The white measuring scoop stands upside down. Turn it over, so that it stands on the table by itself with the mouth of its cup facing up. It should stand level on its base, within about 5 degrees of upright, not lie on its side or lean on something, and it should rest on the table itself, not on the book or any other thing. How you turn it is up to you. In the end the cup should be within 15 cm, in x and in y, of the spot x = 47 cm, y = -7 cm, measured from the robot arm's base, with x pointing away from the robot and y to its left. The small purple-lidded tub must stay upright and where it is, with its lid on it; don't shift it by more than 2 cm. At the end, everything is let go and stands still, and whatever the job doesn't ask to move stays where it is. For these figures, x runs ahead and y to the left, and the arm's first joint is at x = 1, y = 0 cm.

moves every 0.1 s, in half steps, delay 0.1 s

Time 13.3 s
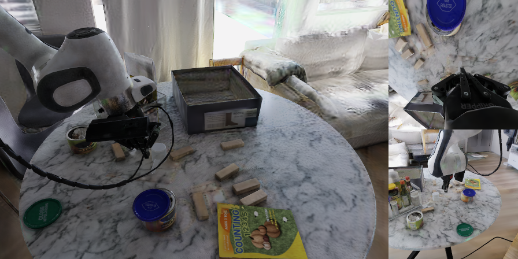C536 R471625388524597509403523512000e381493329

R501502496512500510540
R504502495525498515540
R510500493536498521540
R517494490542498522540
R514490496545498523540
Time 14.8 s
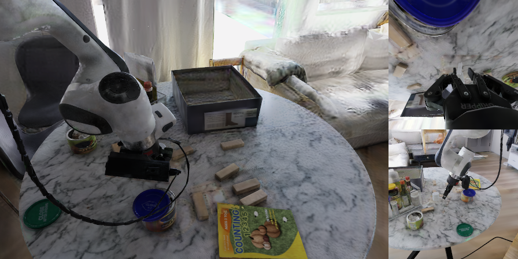C536 R473637391504591541401499513041e402498322

R507522510
R507522510501502498492
R507522510501502498492
R506520508501502498494
R505516505
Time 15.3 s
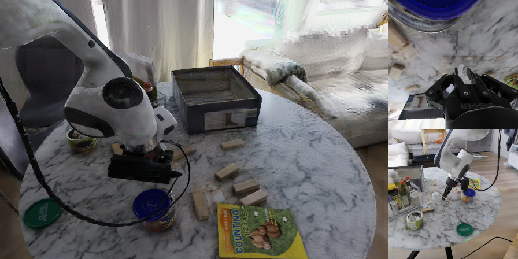C536 R473640392504591541401498513033e404500324

R505512504
R506508502
R506506502
R504506501
R502506501
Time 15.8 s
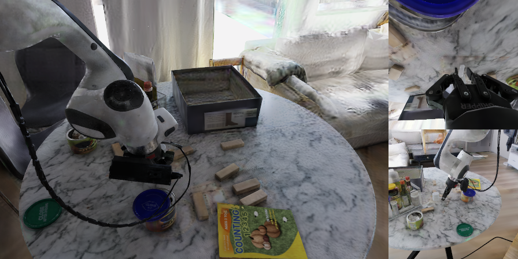C536 R474641393504591541401499513033e404501324

R500504500
hold
hold
hold
hold
R498498499500500500488
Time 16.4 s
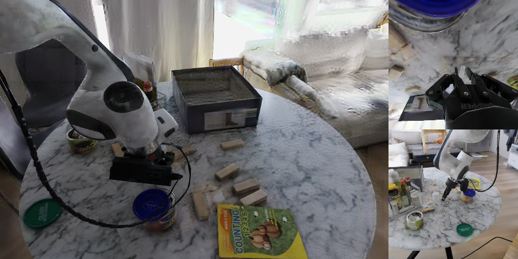C536 R474642393505591541401499514033e405502325

R498498499500500500488
R498498499500500500491
hold
hold
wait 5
R498498499500500500478
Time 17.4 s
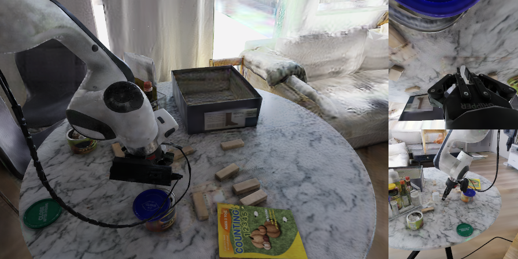C536 R474642393505591541401499514021e405502325

R498498499500500500478
R498498499500500500481
R498498499500500500487
R498498499498500499487
R500498500498500499487
hold
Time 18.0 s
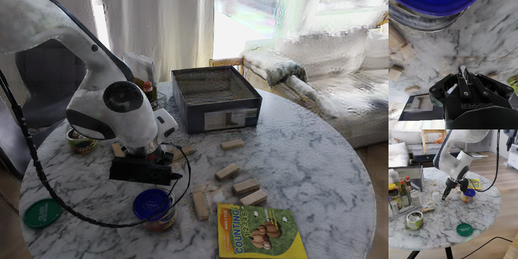C536 R474641393505591541401499513013e405502325

hold
R501500496
R501500496
hold
hold
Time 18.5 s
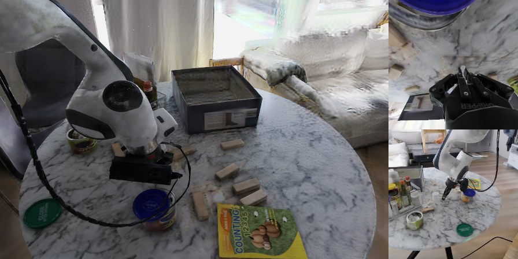C536 R474641393505591541401500513013e404502325

hold
hold
hold
hold
hold
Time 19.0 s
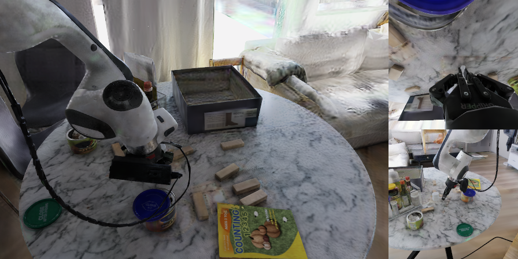C536 R474641393505591541401500514013e404501325

hold
R502472494487492496490
R503444490474486490490
R498426487464480488490
R483420487462478487490
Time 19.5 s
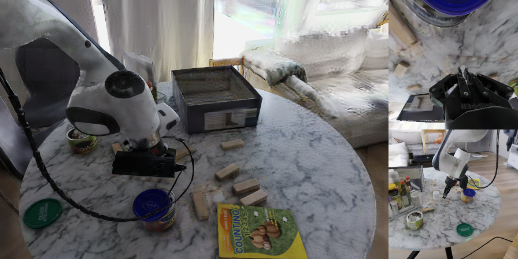C536 R476638392507594533401505509013e401500326

R476426476460478487490
R474438466458478488490
R475448456456478487490
R474454451456478487490
R472458451456478487490
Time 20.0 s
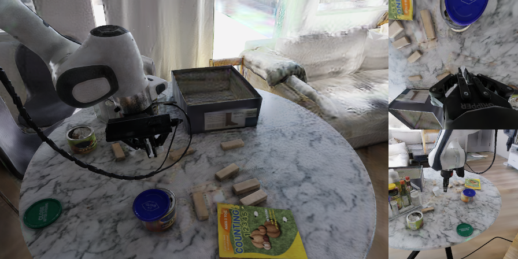C536 R474624388516598508402517491013e387494327

R471462450456478487490
R468464451454476487490
R468468451454476485490
R468470453454476485490
R466474453454478485490
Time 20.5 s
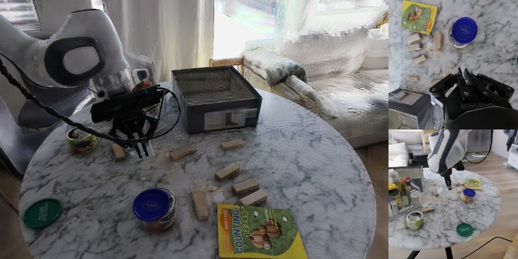C536 R470618380528595483407522471013e377491327

R466478453454478485490
R467482455454478485490
R470486458454476485490
R474490461453476482490
R476496466453478482490
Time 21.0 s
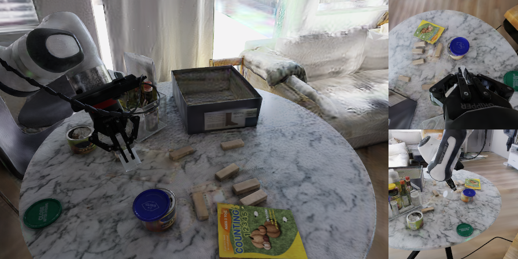C536 R463614372541584464415520451013e367490328

R480502469452478480490
R484508477452478480490
R487512482450476478490
R491518489450476478490
R493522496450476478490
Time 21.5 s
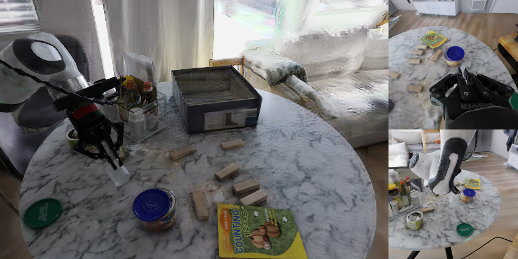C536 R457615366556567450426512434013e359494332

R498518501461484483490
R502518507469488485490
R509516513477492487490
R508514515480494490490
R506514514482494491490
